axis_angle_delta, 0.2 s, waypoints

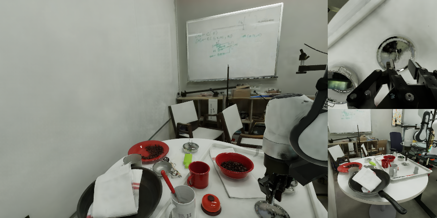R 408 -39 69, -1 1 -100, 60 80 1, 30. Camera 456 480 497, 56 -79 -24, -83 -56 -7

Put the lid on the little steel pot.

position: 0.2 -0.2 -2.9; rotation: -0.50 -0.86 0.10 0.9; gripper: 3.0
